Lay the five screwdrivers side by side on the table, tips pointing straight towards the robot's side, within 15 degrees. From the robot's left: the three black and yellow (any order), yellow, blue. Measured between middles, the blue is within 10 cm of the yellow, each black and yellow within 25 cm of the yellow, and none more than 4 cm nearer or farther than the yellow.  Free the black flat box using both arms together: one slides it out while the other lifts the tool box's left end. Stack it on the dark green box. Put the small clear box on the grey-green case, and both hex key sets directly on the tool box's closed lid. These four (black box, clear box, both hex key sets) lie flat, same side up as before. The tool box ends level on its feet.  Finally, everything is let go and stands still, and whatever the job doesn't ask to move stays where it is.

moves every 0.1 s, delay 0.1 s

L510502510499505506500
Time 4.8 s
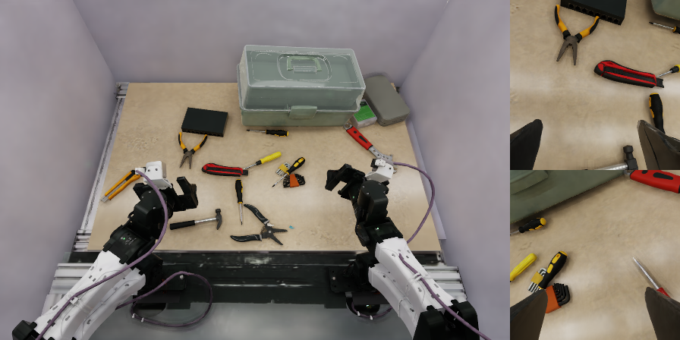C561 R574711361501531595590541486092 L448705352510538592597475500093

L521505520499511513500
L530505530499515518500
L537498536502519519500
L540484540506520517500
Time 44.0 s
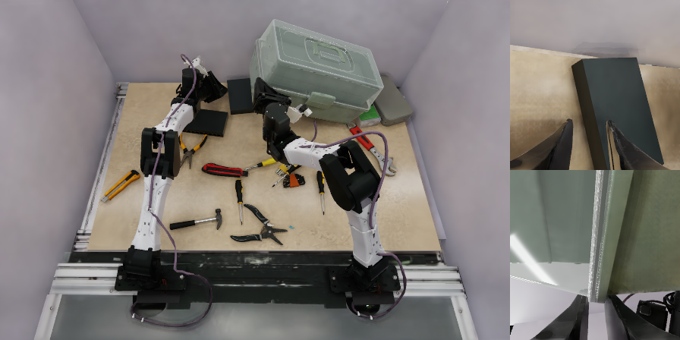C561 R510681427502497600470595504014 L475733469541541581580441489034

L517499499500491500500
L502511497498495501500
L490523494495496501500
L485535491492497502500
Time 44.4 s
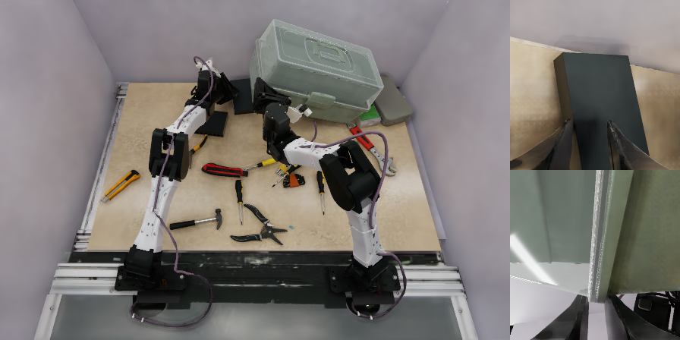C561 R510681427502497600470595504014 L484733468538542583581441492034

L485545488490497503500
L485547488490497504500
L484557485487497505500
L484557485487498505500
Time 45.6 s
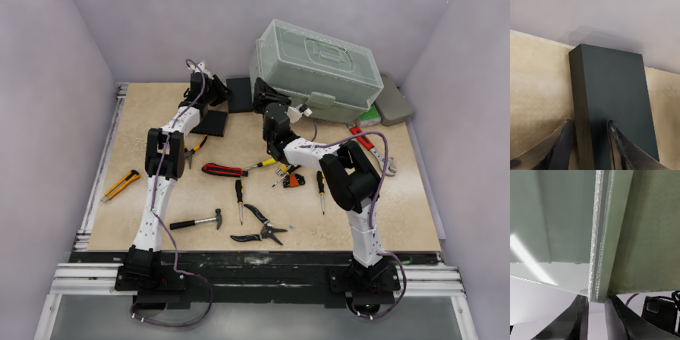C561 R510681427502497600470595504014 L476736469538542582579439494035

L454555487486497506500
L446555489486496506500
L452555488486496507500
L448554488486496507500
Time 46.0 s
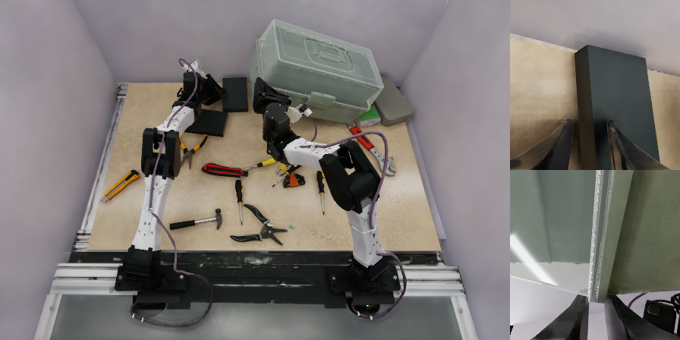C561 R510681427502497600470595504014 L470736470539541582579439494036

L455554487486496507500
L449554488486496506500
L455554487485496506500
L448554489485496506500
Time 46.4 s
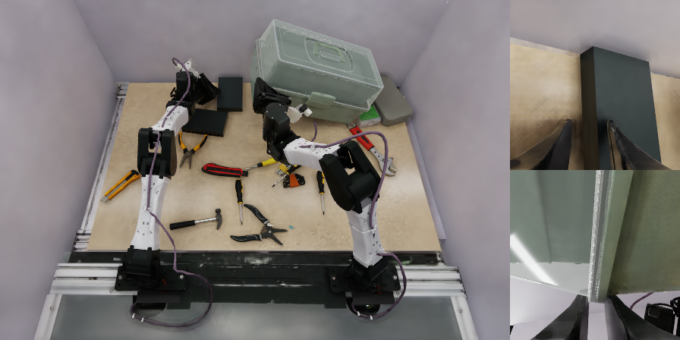C561 R510681427502497600470595504014 L464736471539541583579439493036

L454554487485496506500
L448554488485496506500
L454554486485496506500
L461554485485496506500
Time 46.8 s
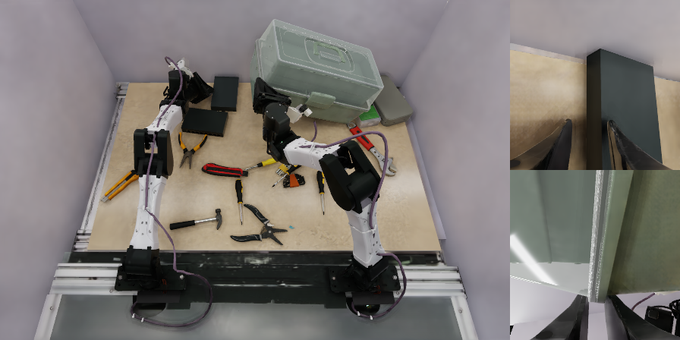C561 R510681427502497600470595504014 L458736472539541583579439493036

L466554484485496506500
L474541487488496505500
L479528491491496505500
L484515494494496504500
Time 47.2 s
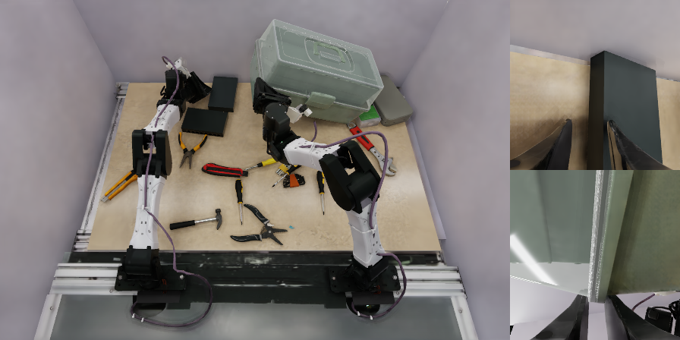C561 R510681427502497600470595504014 L457736473539541582579439493036

L488502497497497503500
L491491500499497503500
L495479502502497502500
L495481500502493502500
L495483497502489502500
L493485495502486502500
L492485497502488502500
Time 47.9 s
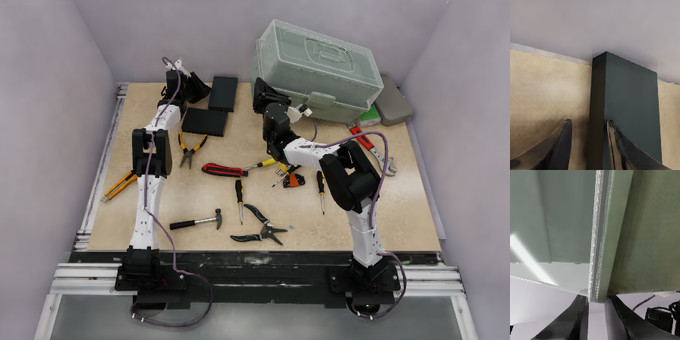C561 R510681427502497600470595504014 L457736472533542585580440499035

L493485499503492501500
L493485500502495501500
L493485499502497501500
L494485499502497501500
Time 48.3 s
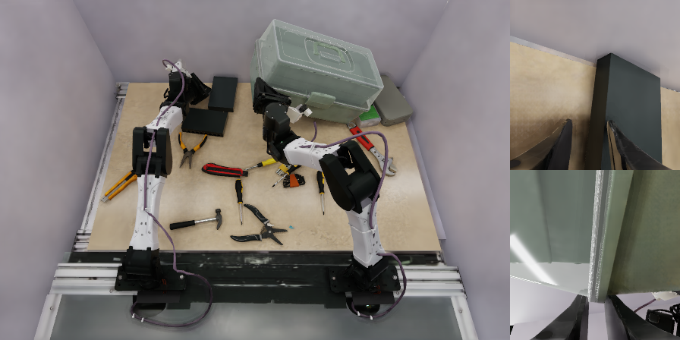C561 R510681427502497600470595504014 L457736472529541586580440502035

L494485499502497501500
L494485499502498501500
L496486500
L500486501
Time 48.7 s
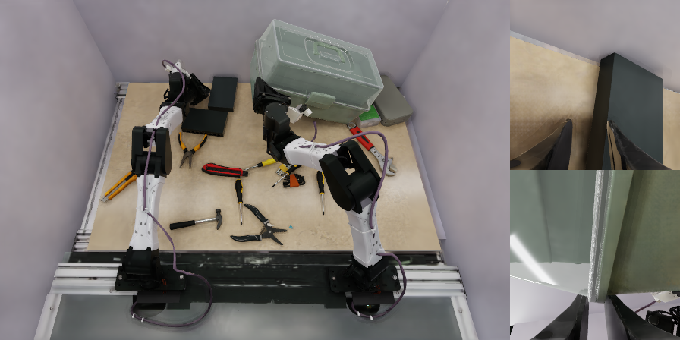C561 R510681427502497600470595504014 L455736471526542587580441505035

L502488502
L502492501
L501496501
hold
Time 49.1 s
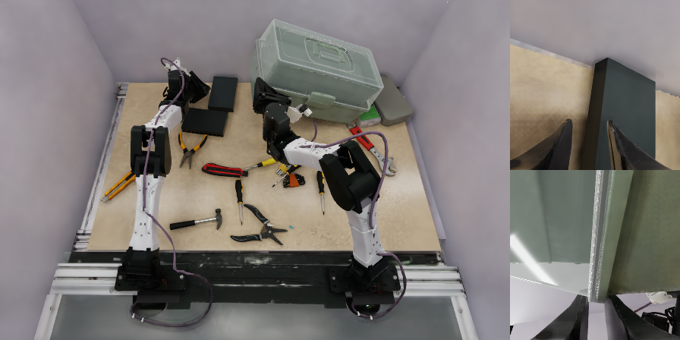C561 R510681427502497600470595504014 L455733471526541587580440504035

hold
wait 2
R492512499499501497490 L514498509502498500500
R483524497498501494490 L526497516503495500500
R483524498498501494490 L524497516503495500500
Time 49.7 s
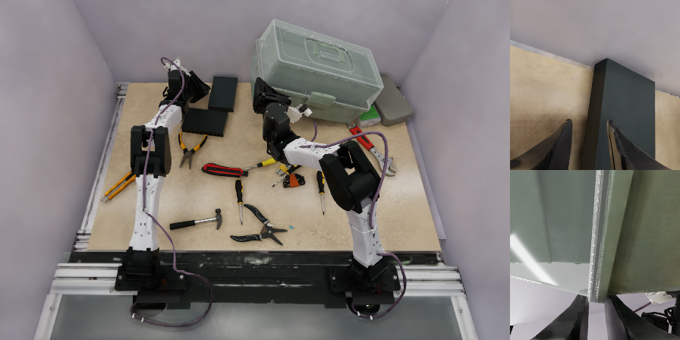C561 R509681428502496600470595504014 L456729473525538589581441502035

R476535496497500491490 L519511510500496500500
R472543495496500489490 L508536500493497499500
R477536496497500491490 L497547498491496499500
R476538495498500491490 L489557496488495500500
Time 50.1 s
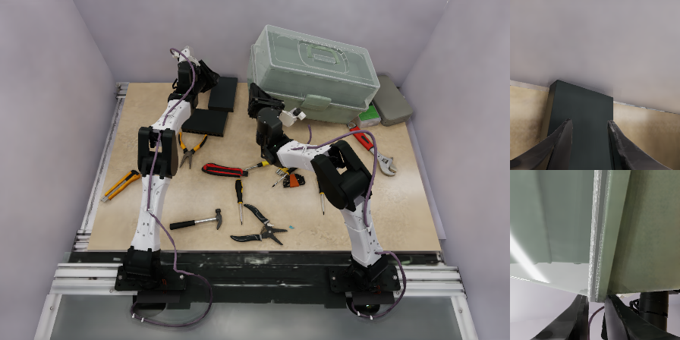C561 R504689427504498600478598503014 L465722475526532591581441497035

R475540494498500490490 L488564492486496501500
R475540495499500491490 L488573489484496502500
R480531495499500493490 L488570489485496501500
R481532494499499493490 L487577486483496502500
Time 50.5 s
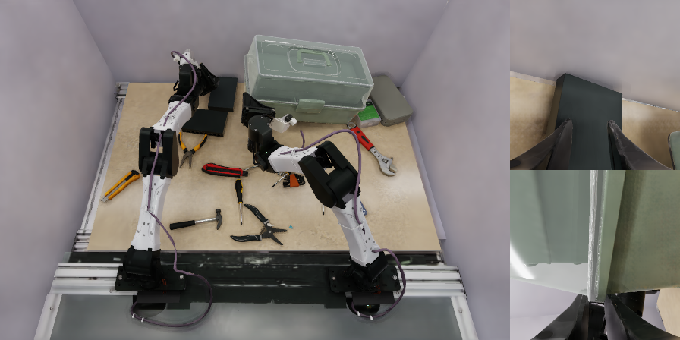C561 R498700427504500600488599501014 L465727475525535590581442500035

R486520494499499496490 L488571487484497502500
R484523495500499495490 L488575485483497502500
R486518495500499497490 L488569487485497502500
R482525494500499495490 L487581483482497503500
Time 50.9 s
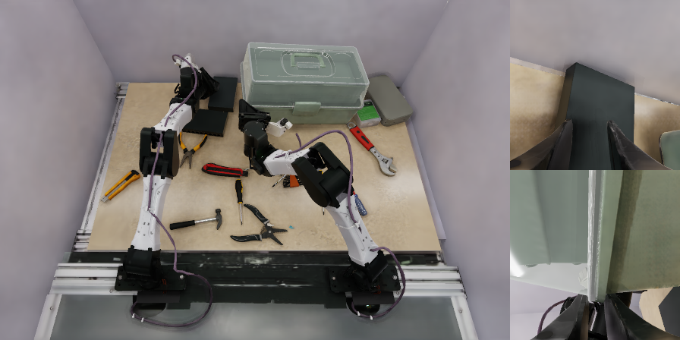C561 R496705426504501600494600500014 L464730474525538589582442502035

R484522493500498496490 L487580483482497503500
R487517494 L488580483482497503500
R490511494 L488580483482497502500
R492505495 L487580483482497503500
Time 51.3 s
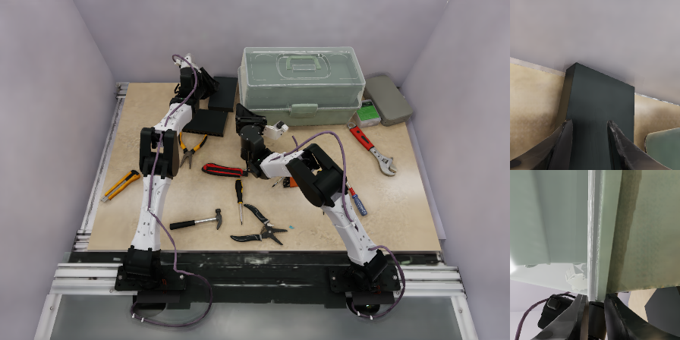C561 R494710426504501600498600499014 L464730474525538589582442502035

R493503495 L487580483482497503500
R493503495 L487580483482497503500
R493504495 L488579483482497502500
R493504496 L488579482481497503500
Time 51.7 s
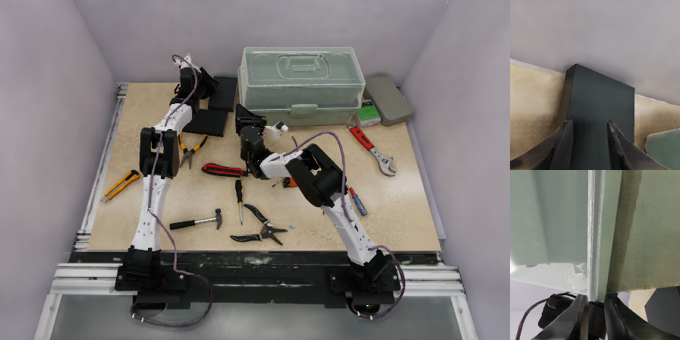C561 R494709426505500600497600500014 L464730474525537590581442501034

R494505497 L488579482481497503500
R496504498 L489578481481497503500
R497501499 L489578480480497503500
L489578480480497503500
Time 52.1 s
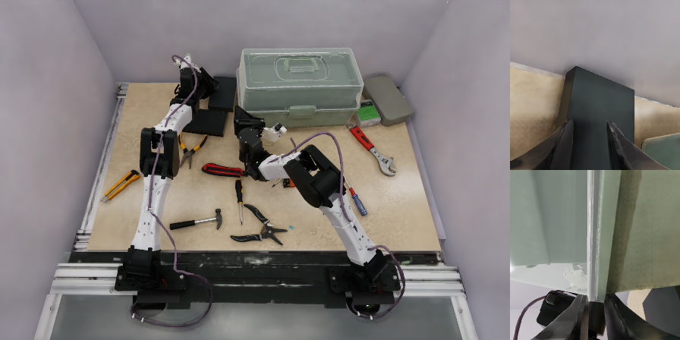C561 R493710425504500600498600500014 L464730475525536590581442501034

L489578480480497503500
R500500500500500500490 L500500500500500500500
hold
L500503500
L499504499
R497504500 L495504500498499500500
R494509499500500498490 L492503500497498499500
R492512499500499497490 L488503500497498499500
R490515499499499496490 L485502500496497498500
R491513498499499496490 L485507500496497498500
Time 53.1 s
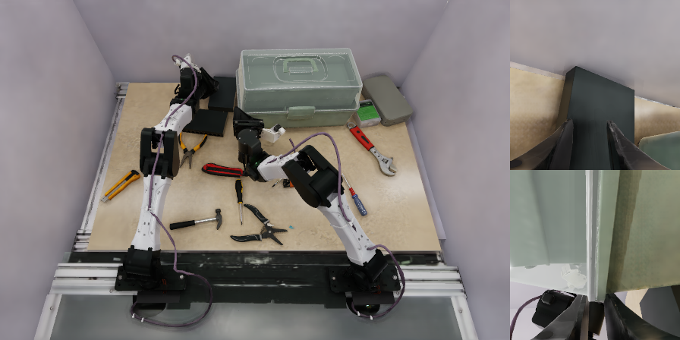C561 R491713425504500600499600500013 L464730475525536590581442501034

R492510499500500496490 L486511500496497499500
R493509499500500496490 L486523496494497500500
R494509500500500495490 L490532493492498501500
R497507500500501496490 L495540491491499501500
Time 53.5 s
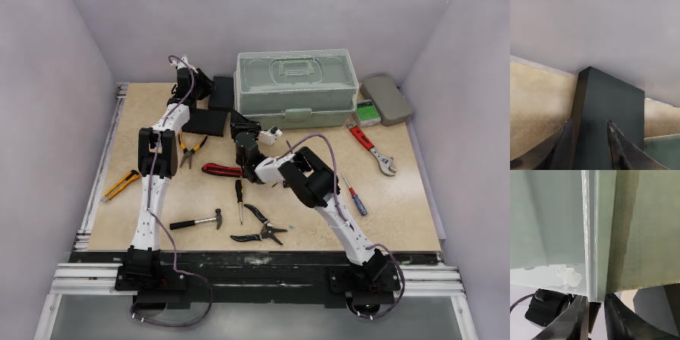C561 R489716424503500600500600500013 L460733475522539589581442505034

R499505500500501496490 L498548488489500501500
R499504500499500496490 L497553487489500502500
R499504499499500496490 L497557485488500502500
R499504500499500496490 L497557485488500502500
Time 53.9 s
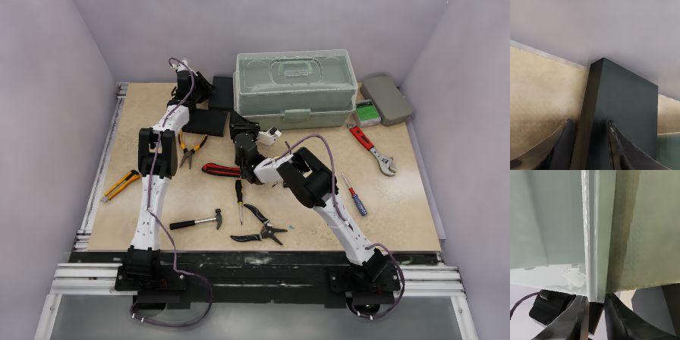C561 R489716425503500600500600500013 L460736474523542588581442507034

R499504500499500496490 L497556485488500502500
R499504500499500496490 L484556485488499502500
R500503500499500496490 L472556485488499502500
R500503500499500496490 L461556485488499502500
R500503500499500496490 L450556485487498502500
R500503500499500497490 L452556484486497503500
R500504500499500497490 L447556484486496504500
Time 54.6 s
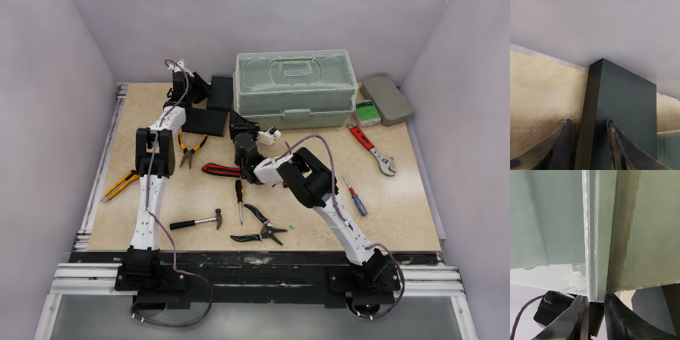C561 R489716425503500600501600500013 L455736474526539588580440503036

R500503500499500497490 L458555483485496504500
R500503500499500497490 L455555483485495504500
R500503500 L449555482485495504500
R500504500 L455555482485495504500
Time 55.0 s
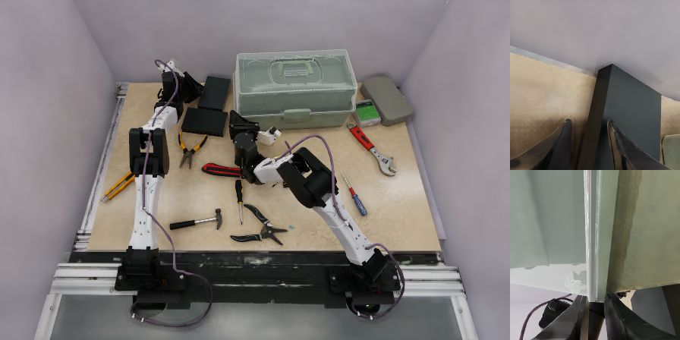C561 R488716425503500600502600500013 L448736475526539589580440503036

R501504500 L450555482484495503500
R500504499 L459555481484495504500
R500504499 L456555481484496503500
R501504500 L451555481484496503500
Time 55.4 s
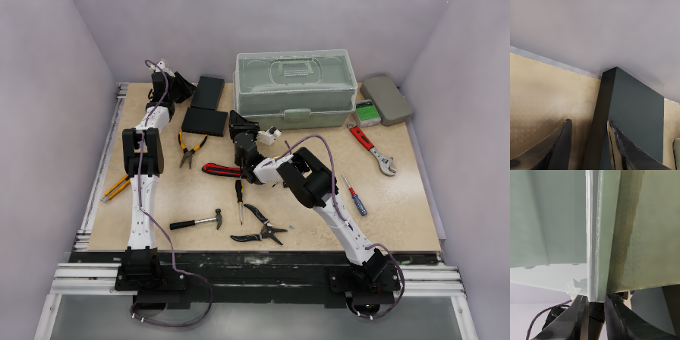C561 R488716425503499600502600500013 L440736475525538589580440504036

R501504500 L457555481484496503500
R500503499 L469551483486497502500
R500504499 L483551484486497501500
R501503500 L495538487488498501500
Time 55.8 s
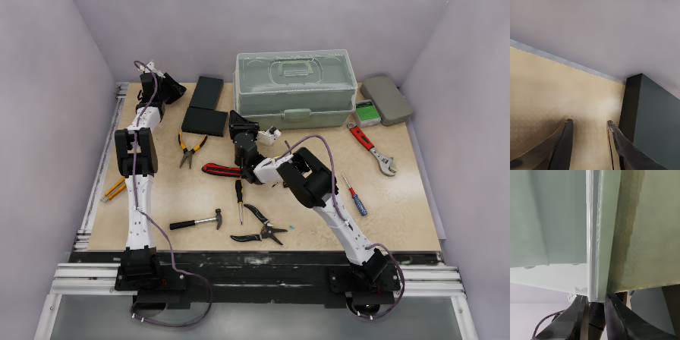C561 R488716425503499600502600500013 L430737474522540589581441506034

R501503500 L500525491491499500500
R500503499 L504514494494499500500
R501503500 L507504497496499500500
R500503500 L507502497496499500500
R500503499 L509495499498499500500
R500503499 L509490500499499499500
R501503500 L509486501500499499500
R501503500 L510482502501500499500
R500503499 L511480502
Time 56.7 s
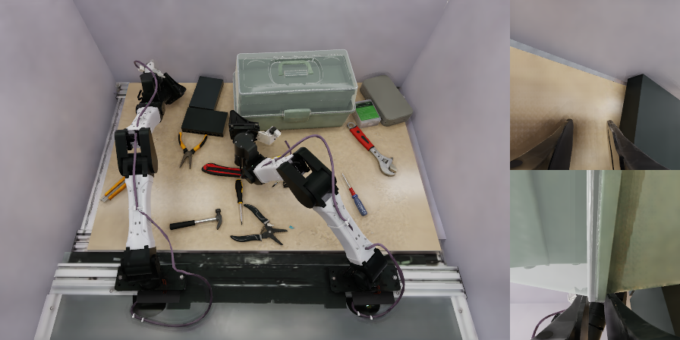C561 R488716425503499600502600500013 L430737474522540589581442507034

R501503500 L513481500502499499500
R501503500 L515482499503498499500
R500503500 L517483497504497499500
R500503499 L518484497505497499500
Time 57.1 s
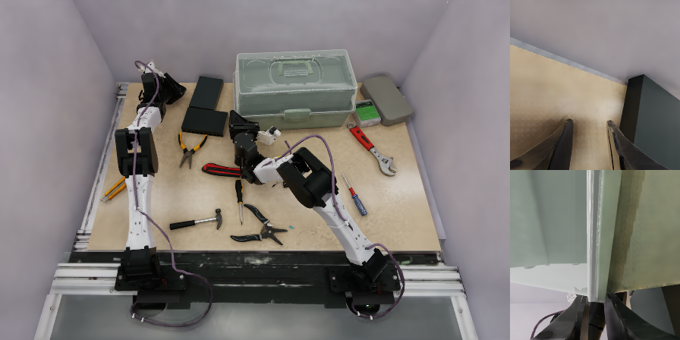C561 R488716425503499600502600500013 L431737474519540589581442508034

R500503500 L517484498506497499500
R501503500 L515484500505499498500
R500503500 L513484501504500498500
R500503499 L513484502503501498500
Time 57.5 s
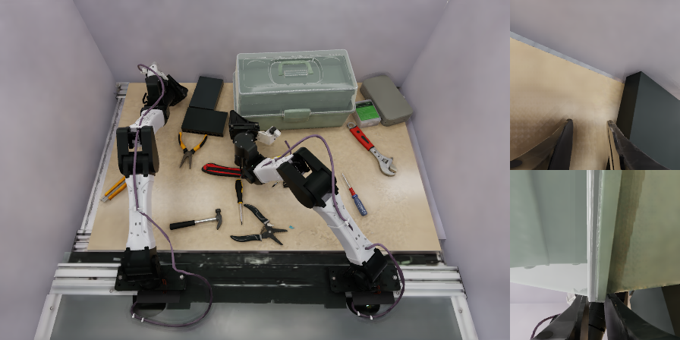C561 R488716425503500600502600500014 L432737473516538591582443510034

R500503500 L512485501503501498500
R501503500 L512484501503501498500
R501502500 L512485501503501498500
R500502499 L511485501503501498500
R500502500 L508485502503501498500
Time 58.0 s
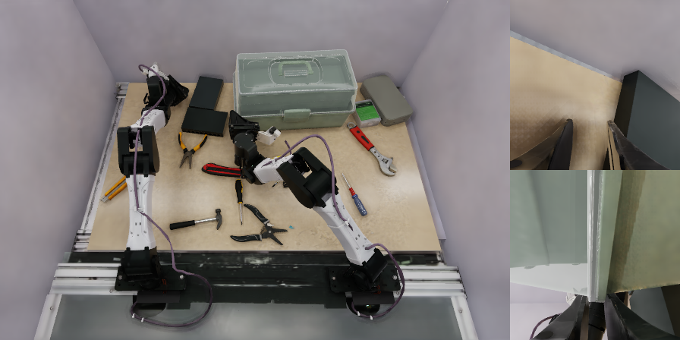C561 R488716425503500600503600500014 L435737472516538591581442510034

R501502500 L503485503503501499500
R501502500 L498486503
R501502500 L496487503
R501502500 L497489503
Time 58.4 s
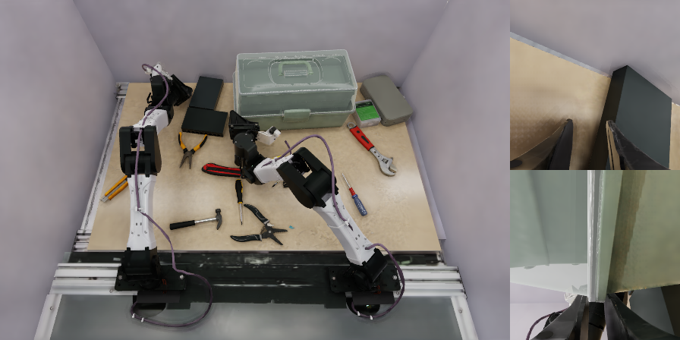C561 R488716425503500600503600500014 L437736472518538591581441509034

R501502500 L498493502
R501502500 L498496502
L497498502
L497499502
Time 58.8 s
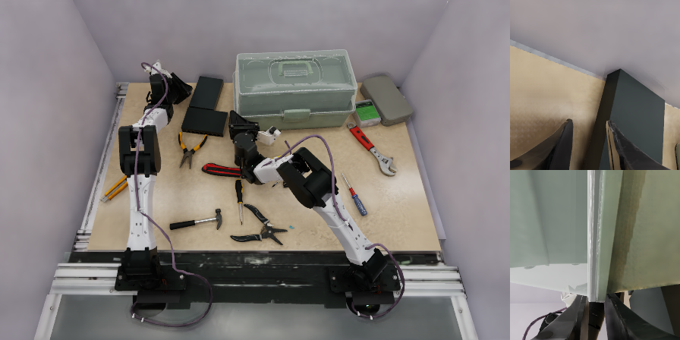C561 R488716425503500600503600500014 L437734472518537591581441508034

R501502500 L497499502
L497499502
L497499502
L497499502
L498500501
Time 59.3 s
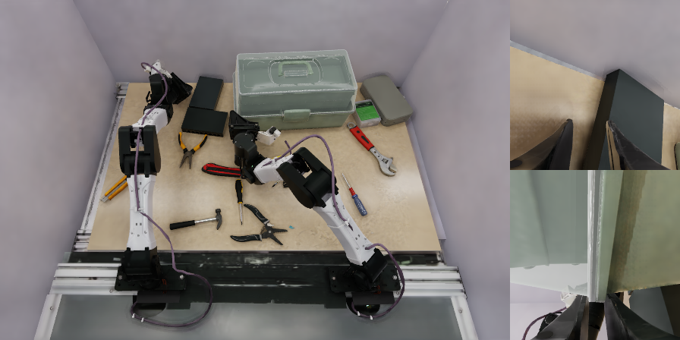C561 R488716424503500600503600500014 L437734473518536591580441507034

L499500501
L500503500
L500503500
L501503500
L501504500
